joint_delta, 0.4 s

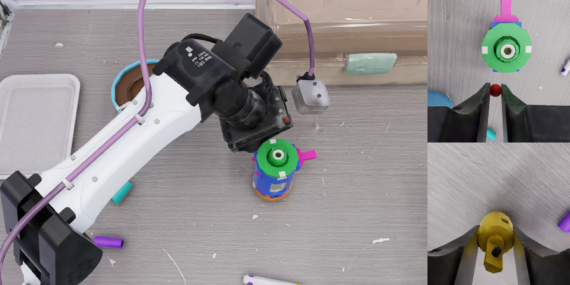R joints -47 79 42 -48 -30 -83, 188 -423 39, 41 30 -86, 61 -79 1, 42. L joints -42 119 120 -68 17 32, 318 -25 183, 7 -48 -87, -98 -20 3, 15. Camera 0 8 856, 42 4 -90, 2 -100 -4

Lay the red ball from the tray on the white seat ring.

R500500500500500500489 L448539535541473444497
